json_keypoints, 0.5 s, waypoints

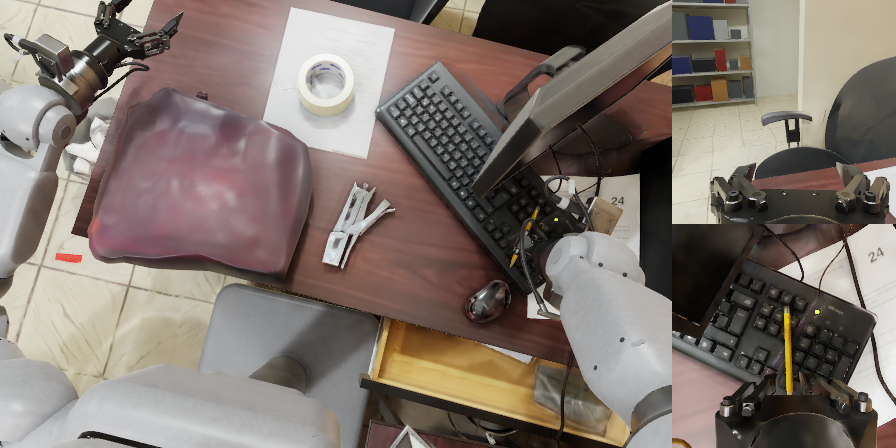R 392 -401 239, 23 -4 -97, -23 -97 -2, 24. L 651 314 322, 91 -28 -30, -29 -96 1, 88. Camera 213 -100 1135, 16 4 -99, 23 -97 0
{"right": {"points": [364.5, -397.0, 356.0, 397.3, -379.9, 239.7, 387.1, -422.8, 238.9]}, "left": {"points": [541.6, 347.2, 358.0, 635.7, 262.3, 322.8, 666.7, 365.5, 321.6]}}

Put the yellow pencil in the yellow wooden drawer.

{"right": {"points": [370.5, -399.1, 318.1, 403.1, -382.9, 201.7, 393.2, -425.4, 201.2]}}
